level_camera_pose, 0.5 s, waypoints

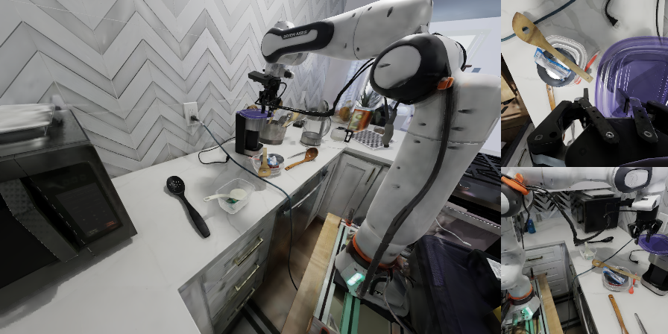R 90 193 831, -9 99 8, -56 -12 82, 48. Camera 480, 3 53 85, 100 -6 0
R523548458491599508444488582048

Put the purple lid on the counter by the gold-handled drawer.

R523550458492599512444486581048
